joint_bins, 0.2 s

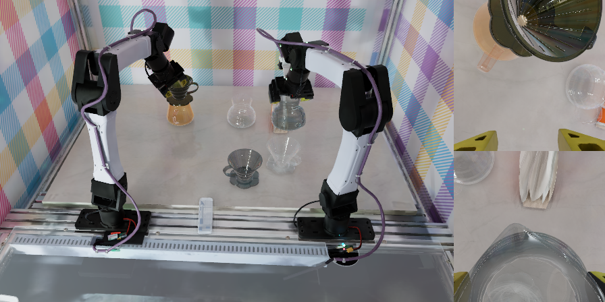R joints 22 85 78 -53 7 10, 351 -186 203, 50 7 -86, 17 -99 2, 72. L joints -16 97 90 -52 5 -52, 409 178 199, 45 -21 -87, 48 -76 44, 41. Camera -695 -44 843, 77 4 -63, 5 -100 0

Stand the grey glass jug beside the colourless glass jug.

119 133 132 130 128 128 123 127 125 123 131 134 137 114
